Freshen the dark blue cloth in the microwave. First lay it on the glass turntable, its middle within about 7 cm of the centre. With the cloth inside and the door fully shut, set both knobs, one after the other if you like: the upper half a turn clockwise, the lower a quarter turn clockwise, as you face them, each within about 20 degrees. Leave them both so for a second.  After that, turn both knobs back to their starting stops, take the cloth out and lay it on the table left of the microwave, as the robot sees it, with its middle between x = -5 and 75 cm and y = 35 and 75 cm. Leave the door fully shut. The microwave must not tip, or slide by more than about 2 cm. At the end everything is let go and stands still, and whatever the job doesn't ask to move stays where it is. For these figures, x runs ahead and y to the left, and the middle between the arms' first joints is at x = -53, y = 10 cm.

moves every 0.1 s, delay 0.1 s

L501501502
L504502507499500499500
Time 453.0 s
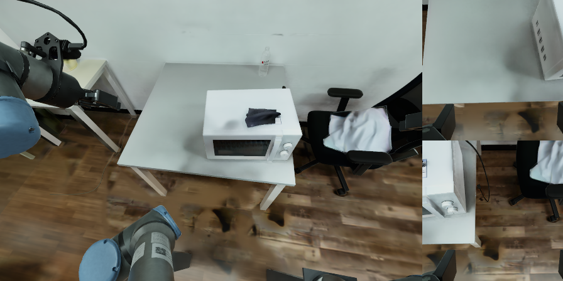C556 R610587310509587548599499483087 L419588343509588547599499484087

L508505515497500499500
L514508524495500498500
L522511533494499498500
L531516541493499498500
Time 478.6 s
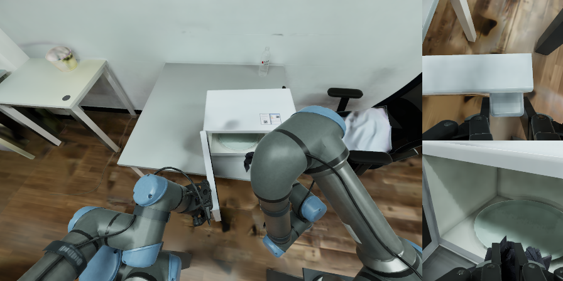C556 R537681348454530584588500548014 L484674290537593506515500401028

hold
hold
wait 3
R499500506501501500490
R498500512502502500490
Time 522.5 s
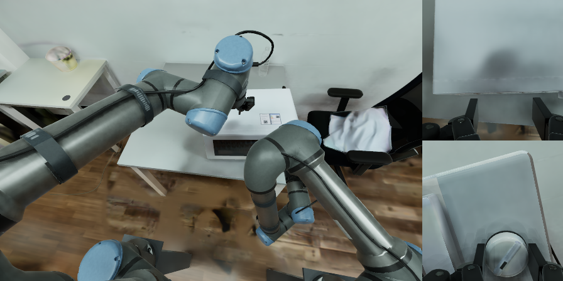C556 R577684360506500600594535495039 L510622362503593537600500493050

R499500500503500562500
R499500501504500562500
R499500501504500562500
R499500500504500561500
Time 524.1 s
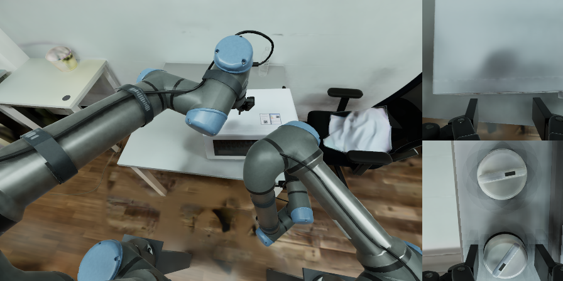C556 R577685360506500600400497506051 L510622362503593537600500493050

hold
hold
hold
hold
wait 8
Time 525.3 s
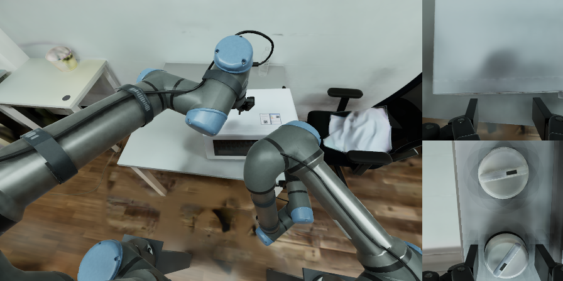C556 R577684360506500600400497506051 L510622362503593537600500493050

hold
hold
hold
hold
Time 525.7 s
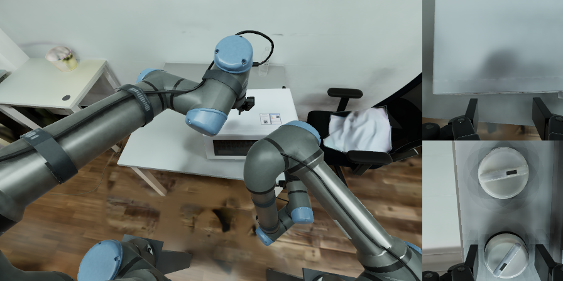C556 R577684360506500600400497506051 L510622362503593537600500493050

hold
hold
hold
hold
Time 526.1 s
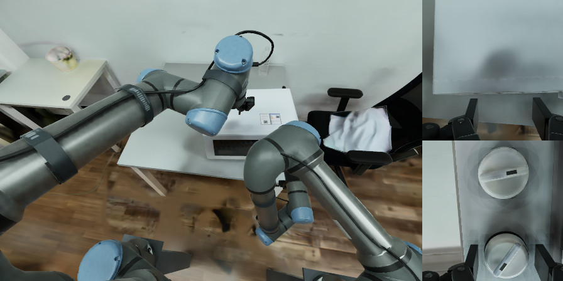C556 R577684360506500600400497506051 L510622362503593537600500493050

R500500500500500500487
R500500500500500500487
R500500500500500500488
hold
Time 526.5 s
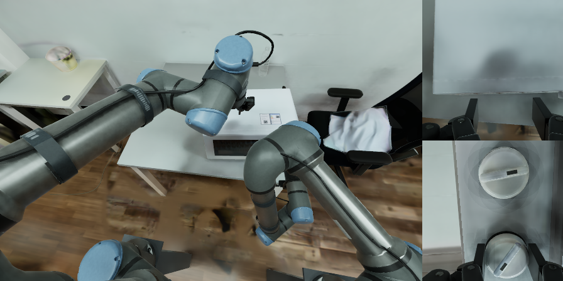C556 R577684360506500600400497506039 L510622362503593537600500493050

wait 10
R499500500498500477500
R499500500497500454500
R499500500496500437500
R499500500497500437500
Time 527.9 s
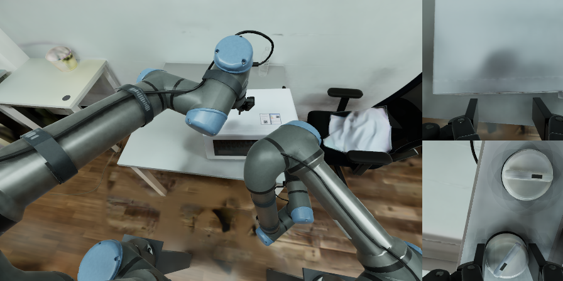C556 R577684360506500600406532506039 L510622362503593537600500493050

R499500500496500436500
R499500500496500437500
R499500500496500437500
R499500500497499437500
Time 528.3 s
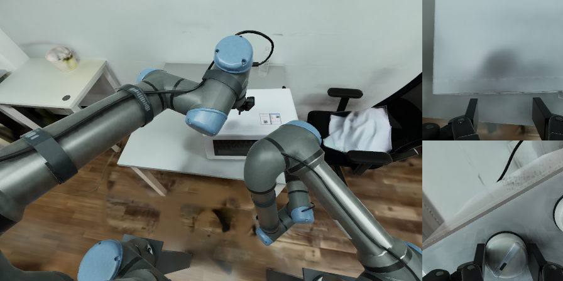C556 R577684360507500600459591503039 L510622362503593537600500493050

R499500499497499437500
R499500499496499437500
R499500500496500437500
R499500500496500436500
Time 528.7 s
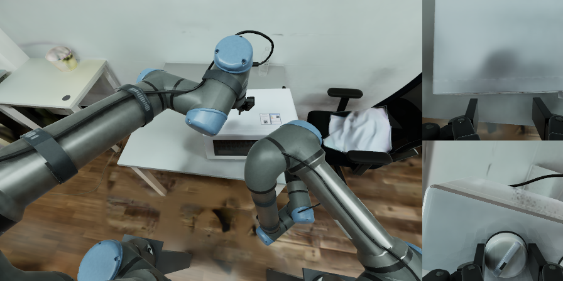C556 R577684360506500600537593498039 L510622362503593537600500493050

R499500500497500437500
R499500500497500437500
R499499500497500437500
R499500500496500437500
